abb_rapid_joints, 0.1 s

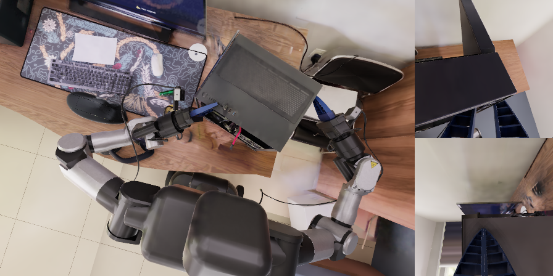R joints -11 -57 -7 -88 39 -51 97, 494 -271 341, 69 72 -1, 0 -1 -100, 0. L joints -28 75 -58 -124 59 -43 8, 367 65 369, 52 -77 37, -21 30 93, 23. Camera 215 54 1076, 6 1 -100, 26 -96 0
T_ROB_R: MoveAbsJ [-11.4,-56.5,-7.3,-88.0,39.4,-50.5,96.9], vmax, fine, tool0;
T_ROB_R: g_MoveTo 0.0;
T_ROB_L: MoveAbsJ [-28.0,75.3,-58.1,-123.6,59.5,-43.2,8.1], vmax, fine, tool0;
T_ROB_L: g_MoveTo 23.4;

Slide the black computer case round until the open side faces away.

T_ROB_R: MoveAbsJ [-11.9,-56.5,-7.1,-87.7,39.5,-50.5,97.0], vmax, fine, tool0;
T_ROB_L: g_MoveTo 0.0;
